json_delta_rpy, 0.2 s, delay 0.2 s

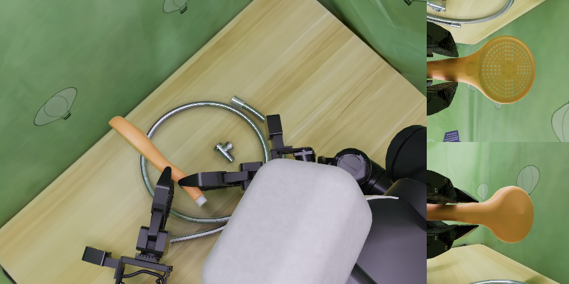R 282 -2 177, 64 76 -1, 0 0 -100, 34. L 319 6 177, 57 -82 0, 1 0 100, 39. Camera 155 39 1118, 15 -15 -98, -70 -71 0

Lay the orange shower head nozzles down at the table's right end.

{"right": {"position": {"x": 0.2, "y": 0.2, "z": 0.7}, "rotation": {"roll": 0.2, "pitch": -0.1, "yaw": 0.0}, "grip": 0.00}, "left": {"position": {"x": 0.3, "y": 0.5, "z": -0.4}, "grip": 0.00}}
